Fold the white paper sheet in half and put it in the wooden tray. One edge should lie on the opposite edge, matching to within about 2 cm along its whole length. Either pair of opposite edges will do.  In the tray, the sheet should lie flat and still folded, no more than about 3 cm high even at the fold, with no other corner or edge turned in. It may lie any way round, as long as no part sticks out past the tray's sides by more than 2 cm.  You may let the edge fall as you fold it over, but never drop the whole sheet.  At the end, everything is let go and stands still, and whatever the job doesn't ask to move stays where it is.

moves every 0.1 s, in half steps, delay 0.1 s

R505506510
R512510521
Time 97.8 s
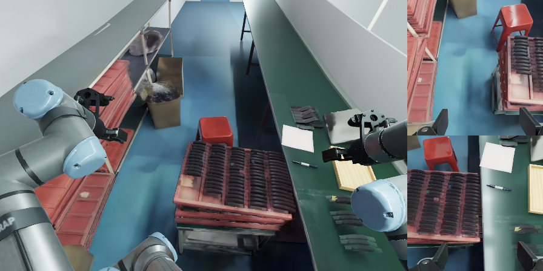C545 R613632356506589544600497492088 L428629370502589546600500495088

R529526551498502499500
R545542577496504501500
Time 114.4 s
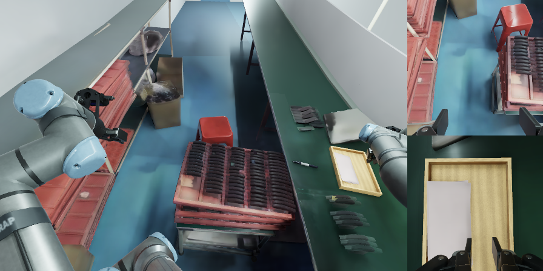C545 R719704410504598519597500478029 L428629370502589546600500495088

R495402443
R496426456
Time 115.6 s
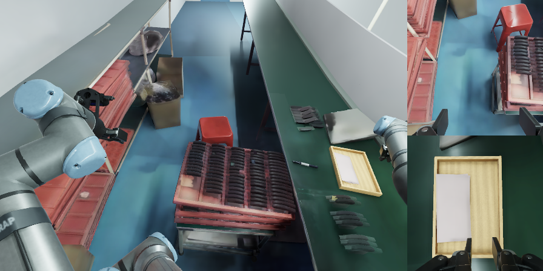C545 R718687400504598520597500478029 L428629370502589546600500495088

hold
hold
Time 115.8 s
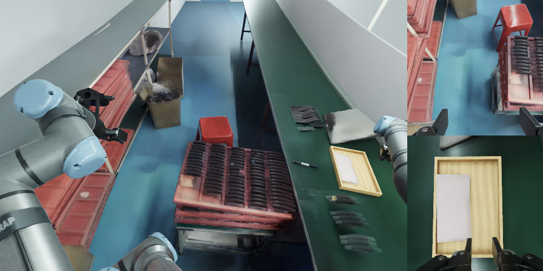C545 R718686400504598520597500478029 L428629370502589546600500495088

hold
hold
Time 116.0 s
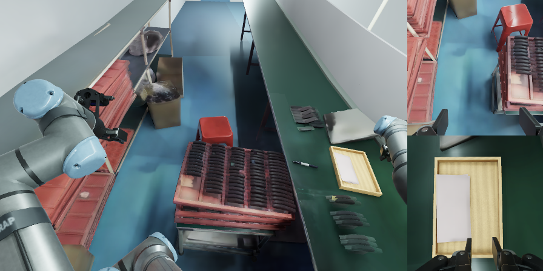C545 R718686400504598520597500478029 L428629370502589546600500495088

hold
hold
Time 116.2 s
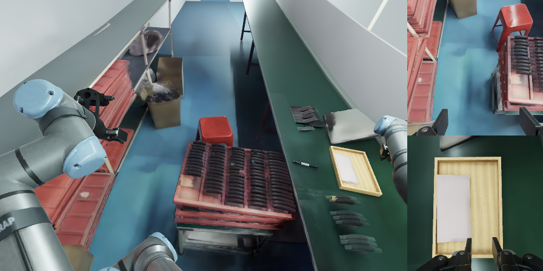C545 R718686400504598520597500478029 L428629370502589546600500495088

hold
hold
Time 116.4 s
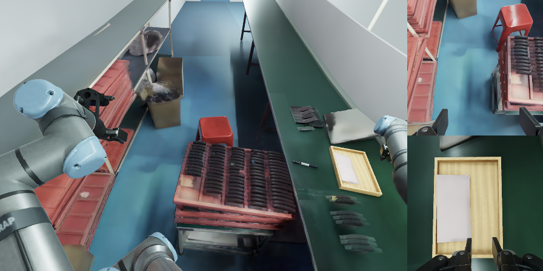C545 R718686400504598520597500478029 L428629370502589546600500495088

hold
hold
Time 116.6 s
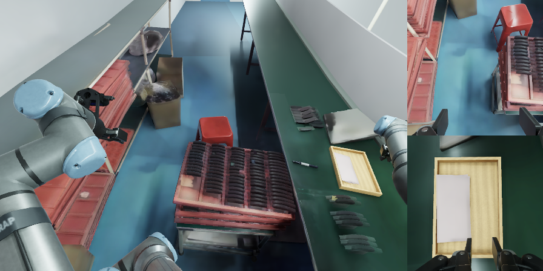C545 R718686400504598520597500478029 L428629370502589546600500495088

hold
hold
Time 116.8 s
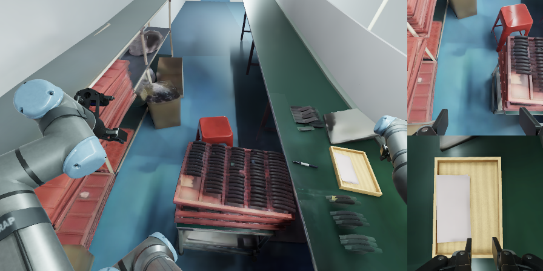C545 R718686400504598520597500478029 L428629370502589546600500495088

hold
hold
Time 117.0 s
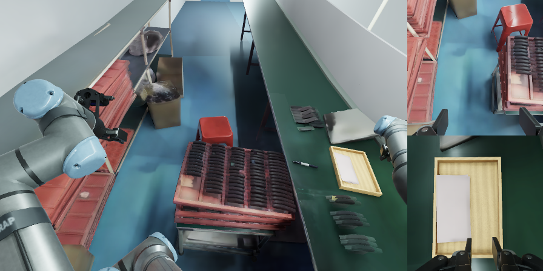C545 R719686400504598520597500478029 L428629370502589546600500495088

done
